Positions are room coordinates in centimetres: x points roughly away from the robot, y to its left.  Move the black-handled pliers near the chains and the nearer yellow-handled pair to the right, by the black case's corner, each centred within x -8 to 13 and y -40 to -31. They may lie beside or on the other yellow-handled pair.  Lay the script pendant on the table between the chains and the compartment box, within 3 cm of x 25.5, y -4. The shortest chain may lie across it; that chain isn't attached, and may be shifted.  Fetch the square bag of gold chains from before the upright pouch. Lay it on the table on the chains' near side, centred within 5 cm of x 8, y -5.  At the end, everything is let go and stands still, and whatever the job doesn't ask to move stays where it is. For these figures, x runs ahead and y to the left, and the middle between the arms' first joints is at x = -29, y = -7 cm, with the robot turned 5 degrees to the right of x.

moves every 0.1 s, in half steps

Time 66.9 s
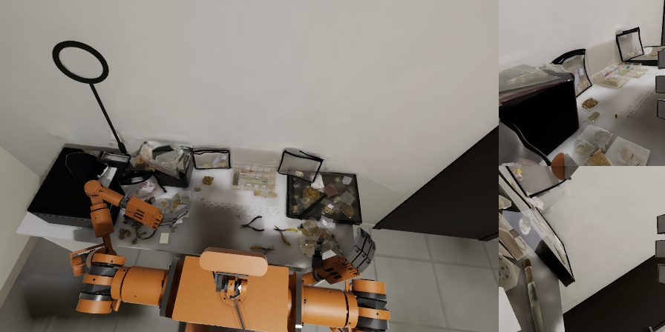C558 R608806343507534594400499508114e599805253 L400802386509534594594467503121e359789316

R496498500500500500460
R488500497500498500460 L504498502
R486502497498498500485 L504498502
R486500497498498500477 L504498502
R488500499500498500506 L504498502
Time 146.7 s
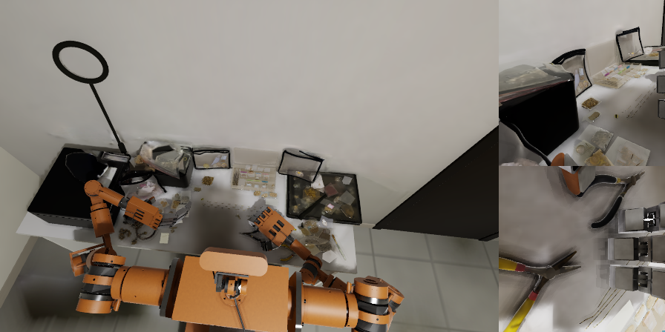C558 R525836355500600495495495400049e635796266 L400802386509534594594467503121e359789316

R500500500500500500507
R500502502498500498506
R498496504
hold
hold
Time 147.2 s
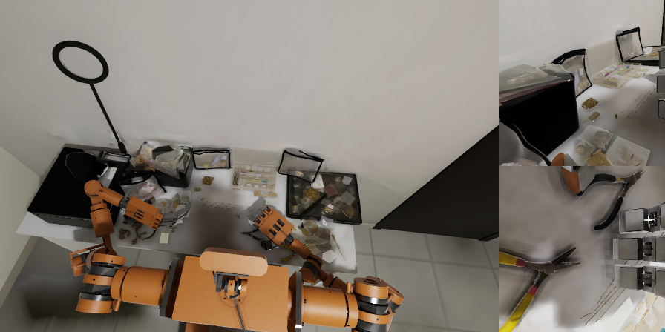C558 R526836356501600495495495400055e634796265 L400802386509534594594467503121e359789316

hold
hold
R500494498504504496515
R500490496507510491515
R499496486505514493512
R498498480502518496508
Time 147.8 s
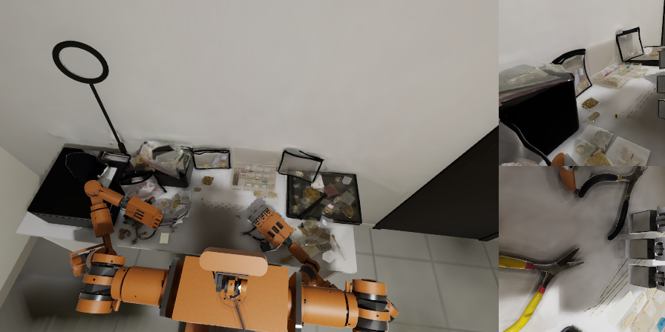C558 R526835355506600499486499401077e626799254 L400802386509534594594467503121e359789316

R499500474502518498500
R501500472500516498500
R500500478500512498500
R500502476500510500500
R499500472500512500500
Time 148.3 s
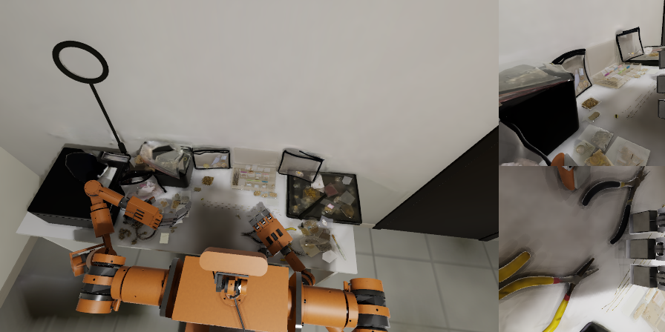C558 R527835348508600499474501403078e612799236 L400802386509534594594467503121e359789316

R501500474500512498500
R499502472498510500500
R499500472498508502500
R500500476500508500500
R500500482500506500500
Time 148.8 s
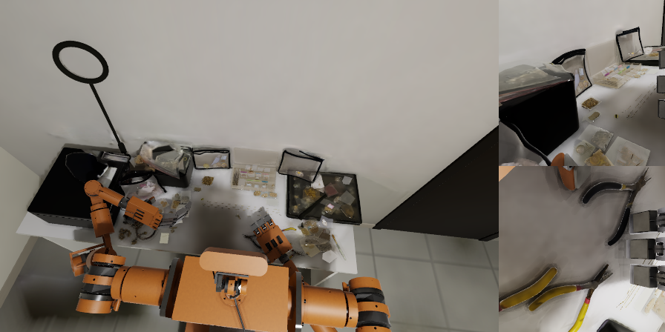C558 R527835342508600498466501406078e605795224 L400802386509534594594467503121e359789316

R498500482
R498500482
R498500484
R499500486
R501500486
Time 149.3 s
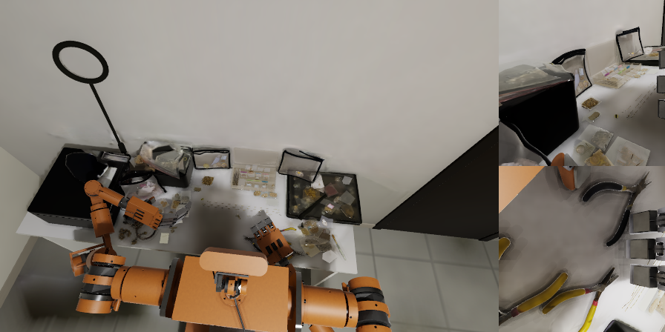C558 R527835338507600497465500406078e604794221 L400802386509534594594467503121e359789316

R499500490
R499500492
R499500490
R499500490
R499500490
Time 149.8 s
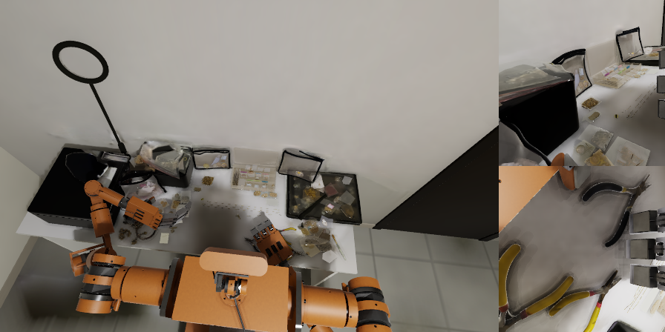C558 R527835336507600497465500406078e605792219 L400802386509534594594467503121e359789316

R499500492
R499500494
R499500494
R499500494
R499500494
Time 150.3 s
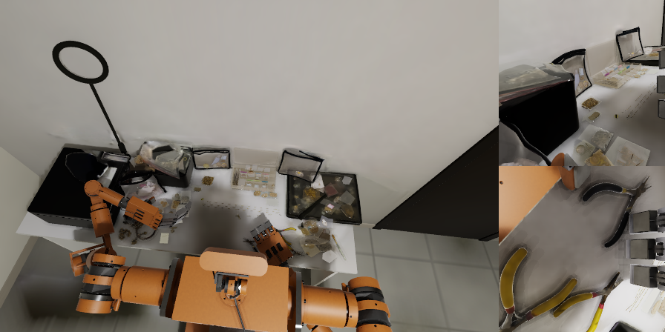C558 R526835334507600497465500406078e605792218 L400802386509534594594467503121e359789316

hold
R500500496
R500500496
R499500494
R499500494
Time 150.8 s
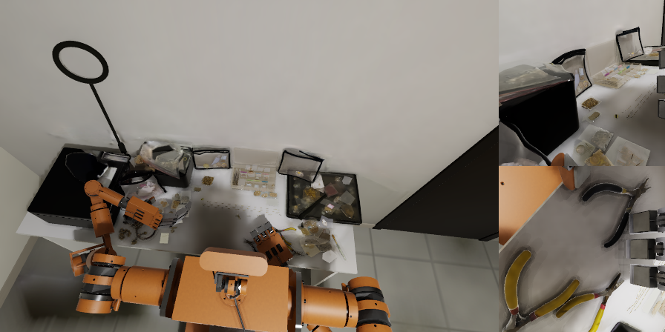C558 R526835333507600497465500406078e605791217 L400802386509534594594467503121e359789316

R500500496
R500500496
R499500494
R499500494
hold
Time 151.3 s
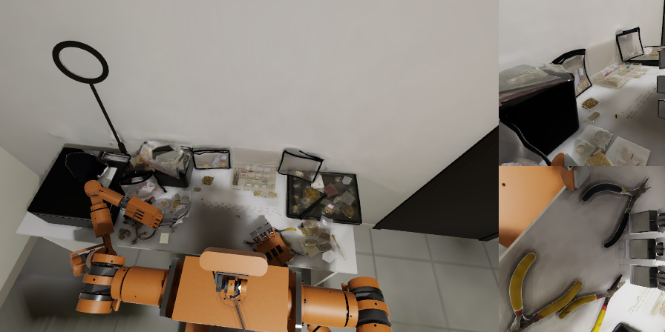C558 R526835332507600497465500406078e606790216 L400802386509534594594467503121e359789316

hold
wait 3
R506498499498500500508
R510498499494502503508
R506500499
R506500497
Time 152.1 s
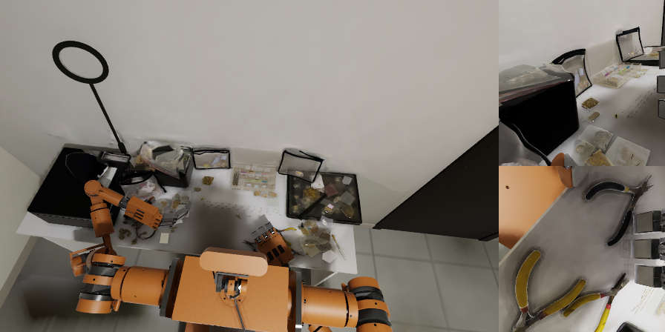C558 R528835331507600495464498407085e606790215 L400802386509534594594467503121e359789316

R506500495
R505500493
R505500493
R506502495
R504504496504500502500
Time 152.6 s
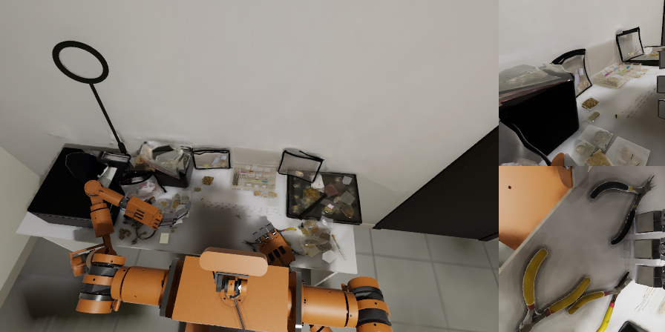C558 R529835330506600496464498407086e608789215 L400802386509534594594467503121e359789316

R502504498506498501500
R500504500506498499500
hold
R500502498504500498492
R500502498508500497492
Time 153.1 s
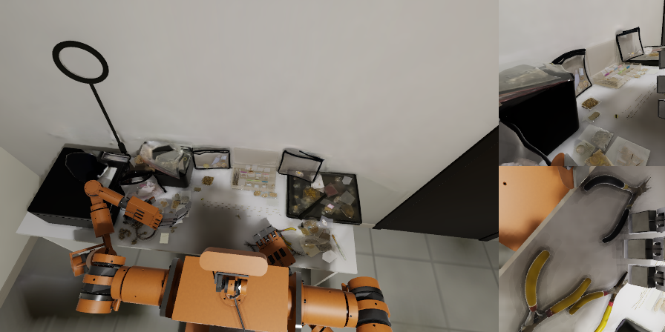C558 R529836329507600500465503406077e611789216 L400802386509534594594467503121e359789316

R500502498506500497500
R500502496504500500491
R502502496506500499493
hold
R500500498502500498491
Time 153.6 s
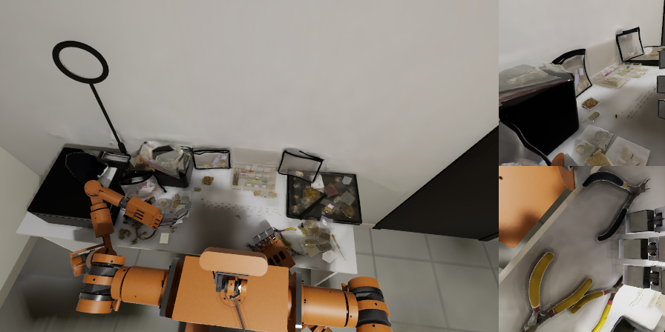C558 R529836328508600504465507407064e613789216 L400802386509534594594467503121e359789316

R500502496502500498493
hold
R502502498502500500492
R500502496500500500494
hold
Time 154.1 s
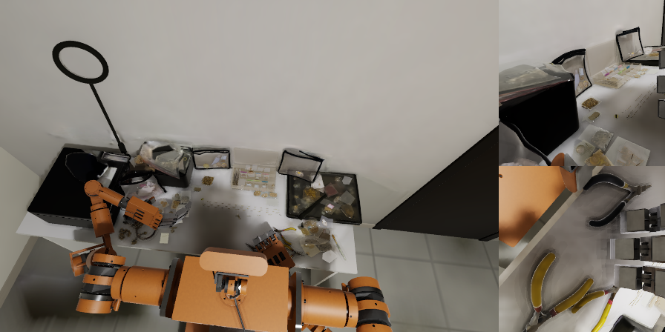C558 R529837328508600505465508407054e614789216 L400802386509534594594467503121e359789316

hold
hold
hold
hold
R502502500500500500494
R502502498500500500494
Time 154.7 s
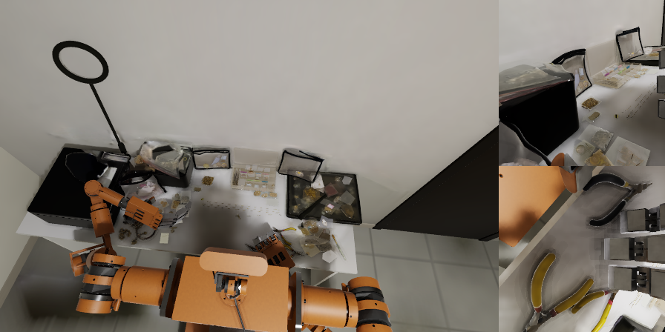C558 R529837328509600505465508407048e614789216 L400802386509534594594467503121e359789316

R500502496
hold
R500500500
R502496500
R500492500
R500490498
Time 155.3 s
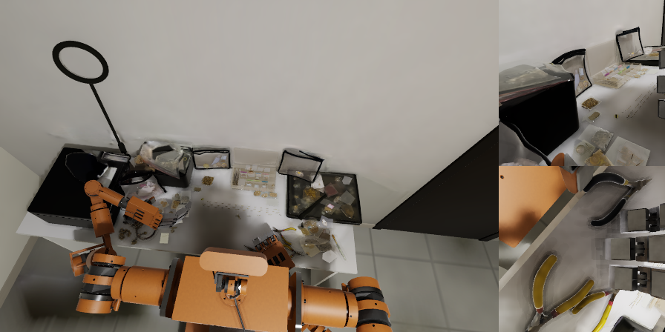C558 R529837327509600505465508406048e614789216 L400802386509534594594467503121e359789316

R500490502
R500488504
R500494502
hold
hold
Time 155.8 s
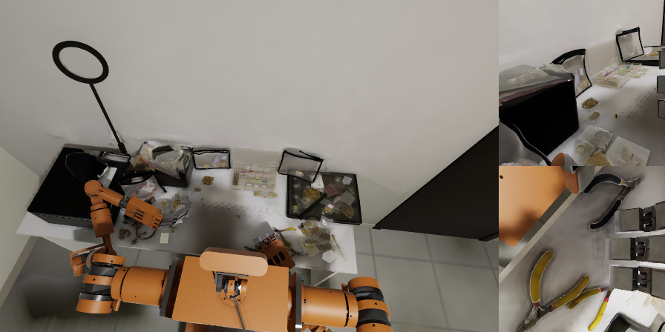C558 R529834327508600505466508406047e614788215 L400802386509534594594467503121e359789316

hold
hold
R500502500508500497500
R500502500516498494500
R498502502514498497516
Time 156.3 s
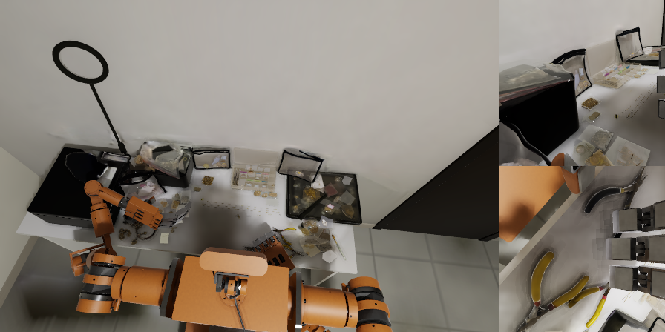C558 R529835327511599511466514407053e614788216 L400802386509534594594467503121e359789316

R498502504512500497516
R498500504506500497500
R500500502496504498517
R502500504490510499519
R503500506488512499500
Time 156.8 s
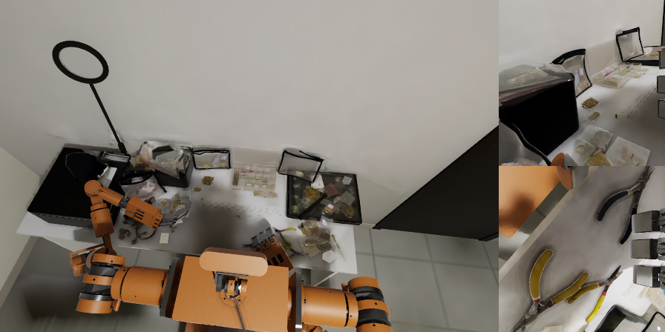C558 R529836328514598510463515408081e611788214 L400802386509534594594467503121e359789316

R500500502490508501500
R502502500490510503507
R504502500490512503506
R502502500488512503500
R502504498488512503500
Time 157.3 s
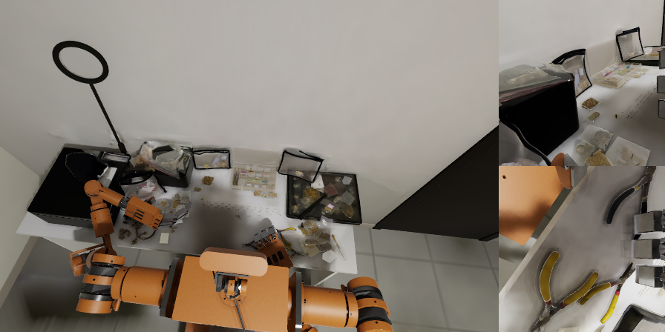C558 R530836329512599499453505412087e599785209 L400802386509534594594467503121e359789316

R500502498492508503500
R500502498494508503500
R504502498494510501500
R504502498494510501500
R502504498492510503500
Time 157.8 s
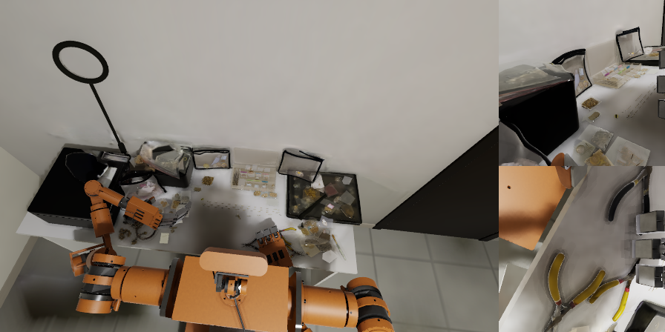C558 R530836329509599493446499416087e590782205 L400802386509534594594467503121e359789316

R502504498494510503500
R502502500496506500500
hold
hold
hold
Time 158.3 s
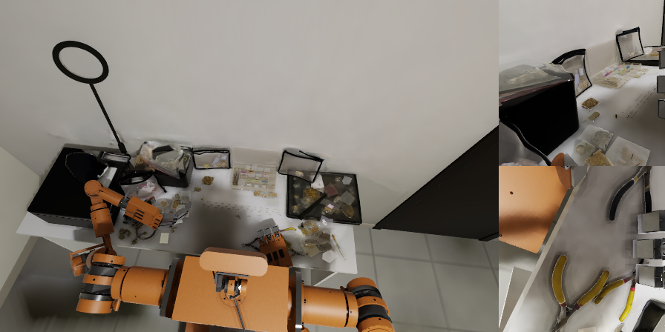C558 R530836329508599490443496418087e585780204 L400802386509534594594467503121e359789316

hold
R500490500
R500482498502498498500
R498478502
R497476506502500498500
R495486509
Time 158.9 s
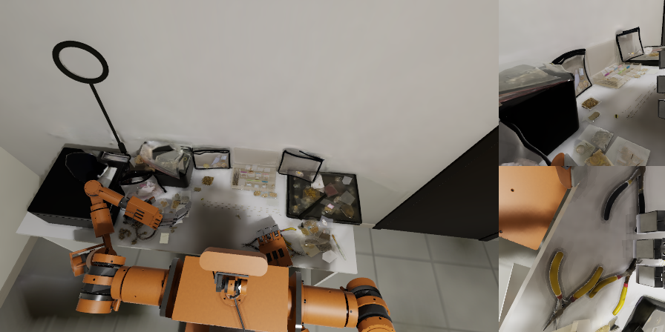C558 R530832329510599491443498418087e583778203 L400802386509534594594467503121e359789316

R495494511
R495498513
R495498511
R497498510
R497498508
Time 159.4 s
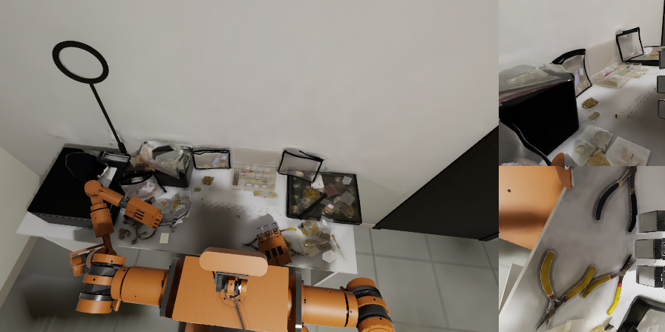C558 R529831331510599491443498418087e580779204 L400802386509534594594467503121e359789316

R497498506
R498498504
R498500504
R496502504
R497502506
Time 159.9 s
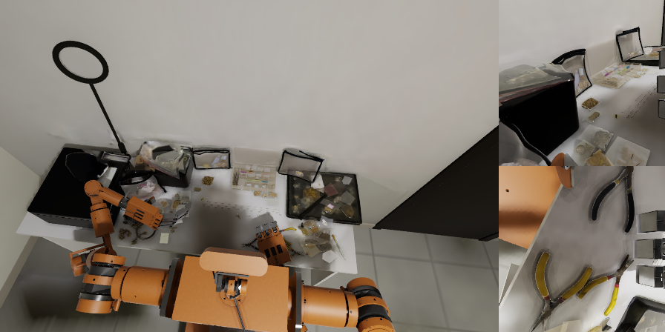C558 R528831333510599491443498418087e579779205 L400802386509534594594467503121e359789316

R498502504
R498500504
R498502504
R498502504
R498500504
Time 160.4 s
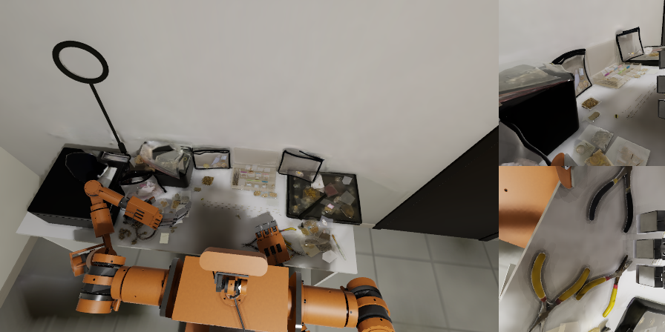C558 R528831334510599491443498418087e578780206 L400802386509534594594467503121e359789316

R498500504
R498502504
R498502504
R496502504
R496500504500500502500
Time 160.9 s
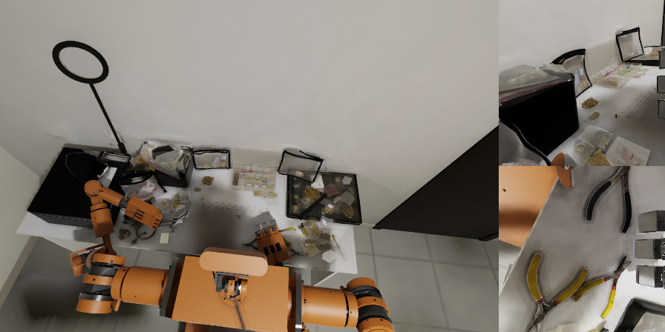C558 R527832335510599491443498418087e578781207 L400802386509534594594467503121e359789316

hold
hold
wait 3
R501506508498500502500
R503510514496500502500
R503514512
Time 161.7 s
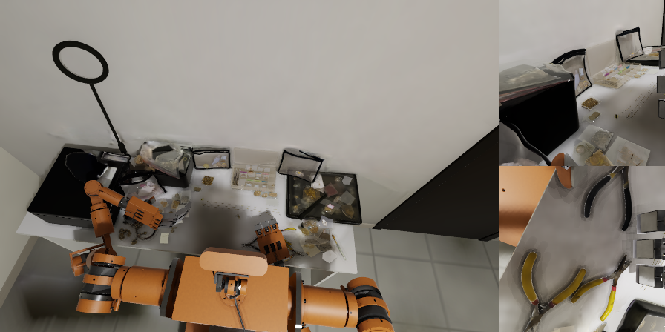C558 R528833337509599489443497418087e577782208 L400802386509534594594467503121e359789316

R500518504
R499512494
R501506488
R500502482
R500500480
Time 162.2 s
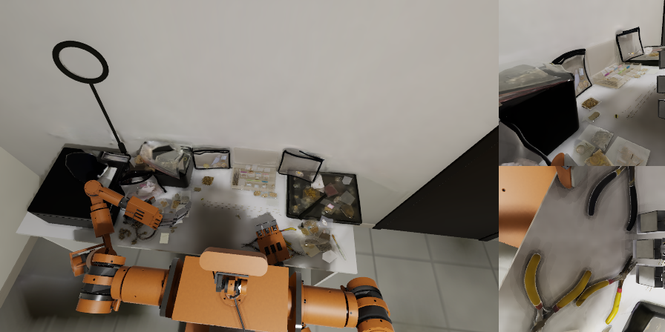C558 R528835335509599490443497418087e579782208 L400802386509534594594467503121e359789316

R498500482
R500500484
R500500484
R501502486
R499500488
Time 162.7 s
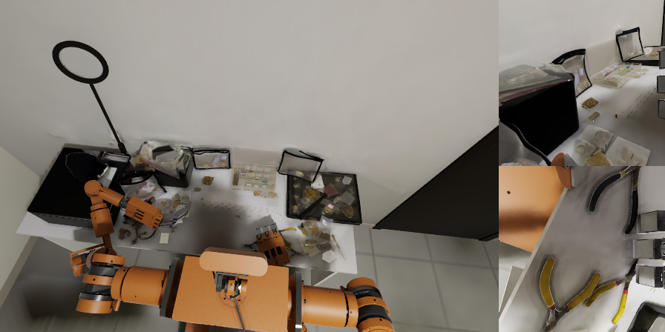C558 R528835331509599490443497418087e581781205 L400802386509534594594467503121e359789316

R499500488
R499500490
R501500494
R502504496502500498500
R500506496
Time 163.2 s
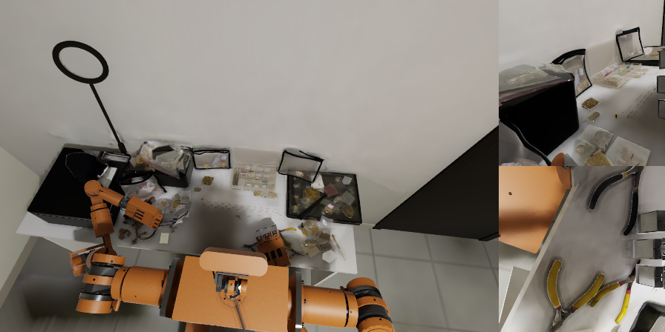C558 R528835329509599490442497418087e582780204 L400802386509534594594467503121e359789316

R498506496504500498500
R500506498
R500506498504500498491
R500504498502500498491
R500506498
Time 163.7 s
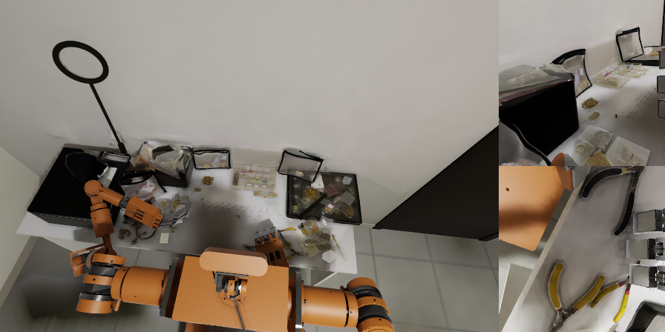C558 R527836329511599493443501418078e584781204 L400802386509534594594467503121e359789316

R500506496502498500500
R500504498
R500504496502500498492
R500504496502500498492
R500504496
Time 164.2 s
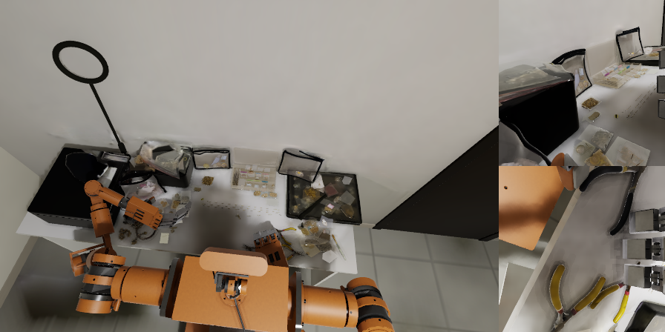C558 R527837328512599495443503418069e586781205 L400802386509534594594467503121e359789316

R500502498500500500492
R500504496500500500493
R500504496
R500502496498500500493
R500504496498500500494
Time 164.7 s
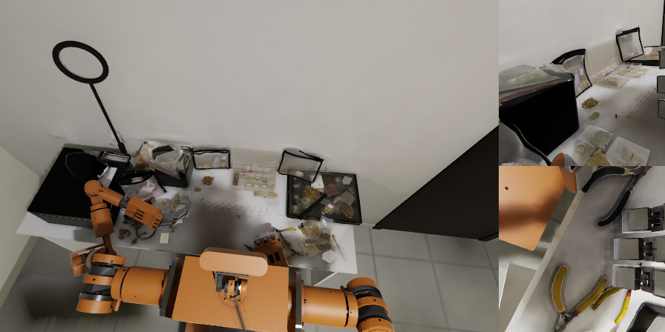C558 R527837327512599495443503418054e586781205 L400802386509534594594467503121e359789316

R500504496
hold
hold
hold
hold
R500502498500500500493
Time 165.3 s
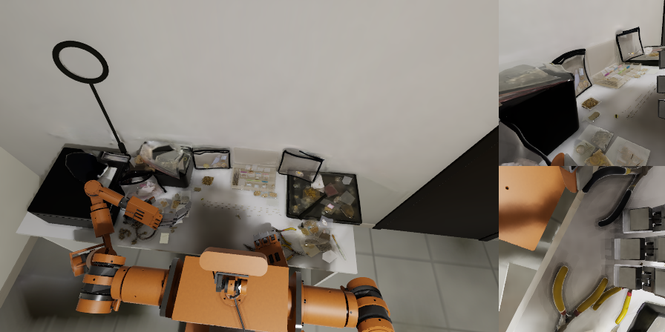C558 R527837327512599495443503418051e586781205 L400802386509534594594467503121e359789316

R500502496500500500493
R500504496500500500496
R500504496500500500494
R500502496
hold
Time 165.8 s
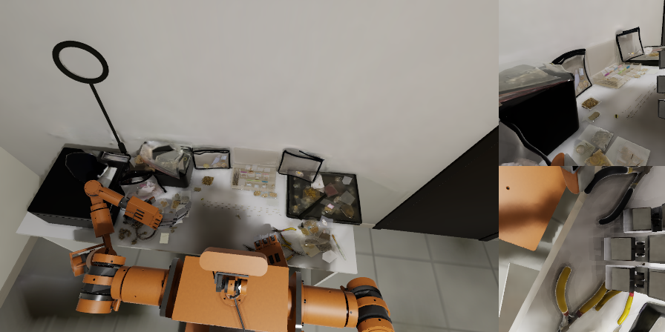C558 R527838327512599495443503418041e587781205 L400802386509534594594467503121e359789316

R500496498508498495500
R500494498515498490500
R500492498519496486500
R498490500519496486500
R498488500513498493500
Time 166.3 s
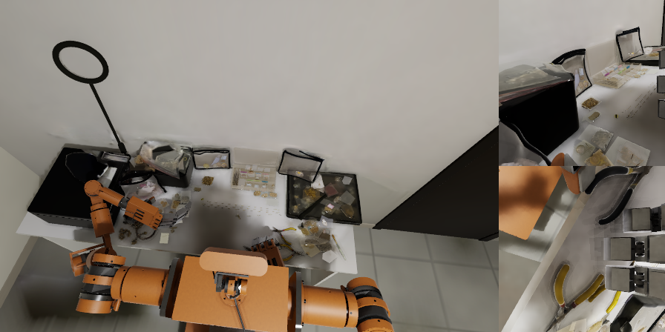C558 R527837325521598506446517418041e591783205 L400802386509534594594467503121e359789316

R500486500506500497500e519506506
R500484500e514504503
R498486500
R500492500
hold
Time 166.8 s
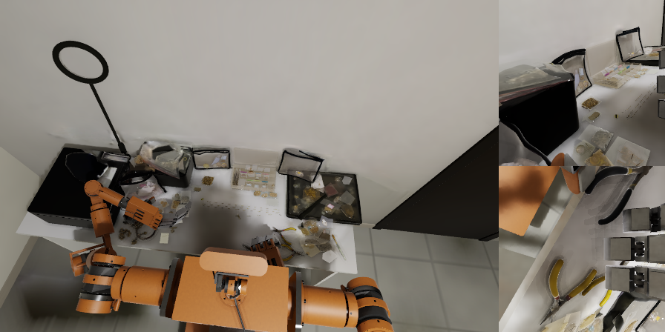C558 R527834326522597509446519418041e593783206 L400802386509534594594467503121e359789316

hold
hold
R504496502
R508494503500498500500
R515488507
R521484508498496500500
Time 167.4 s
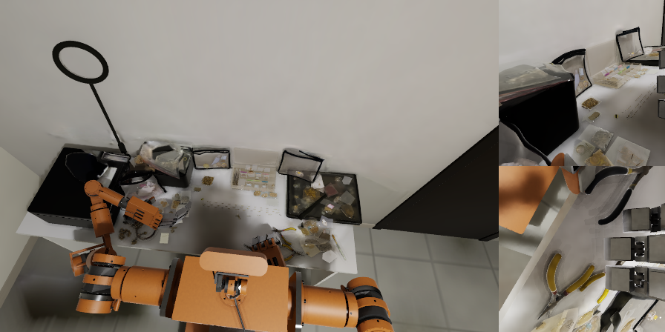C558 R529832327522597509448519417041e595783206 L400802386509534594594467503121e359789316

R525486508498494500500
R527492505500494500500
R528494503500494500500
R522494504
R522498504498496500500
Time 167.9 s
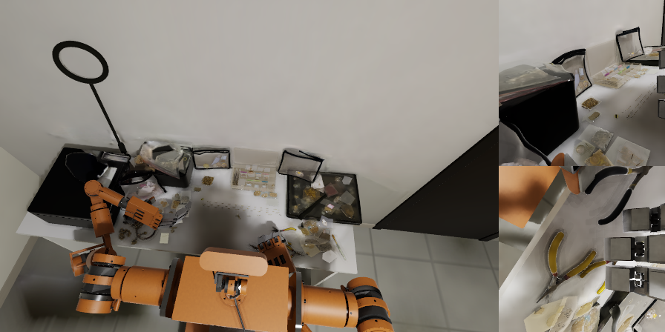C558 R535830327521597508451518414041e603782206 L400802386509534594594467503121e359789316

R526500503498494500500
R530500503500494500500
R528500501500494500500
R530500503
R522500502500496500500
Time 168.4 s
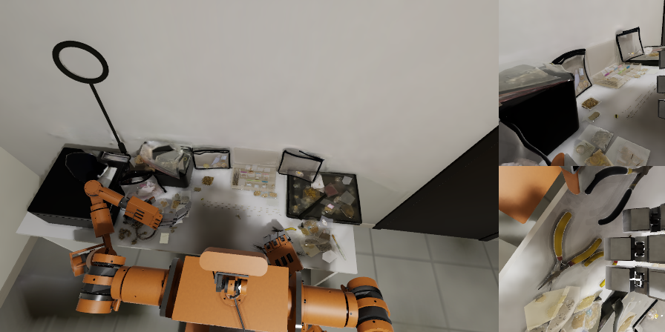C558 R542830328520598509456517412041e613782207 L400802386509534594594467503121e359789316

R522500502500494500500
R528500501500494500500
R530500501498494500500
R528500503498494500500
R528500503500494500500
